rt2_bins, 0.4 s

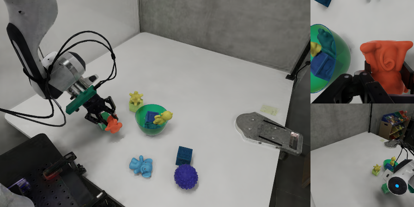R 431 149 88, 26 -60 -76, -75 37 -55, 45. Camera 146 -377 718, 53 51 -68, 69 -72 1

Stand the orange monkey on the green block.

0 128 136 140 138 80 94 240
